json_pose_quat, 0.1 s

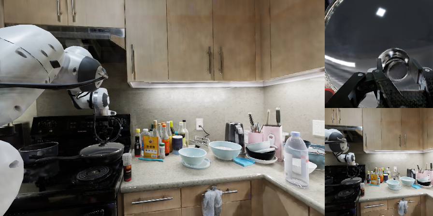R 638 389 174, 0 0 -100, -43 90 0, 45. Camera 2 -290 396, 93 37 -1, 37 -93 -3
{"arm": {"position": [0.638, 0.389, 0.174], "rotation": [0.002, 0.221, -0.975, 0.000], "gripper": 0.045}}

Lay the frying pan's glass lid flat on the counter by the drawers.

{"arm": {"position": [0.640, 0.391, 0.171], "rotation": [0.002, 0.217, -0.976, 0.001], "gripper": 0.005}}
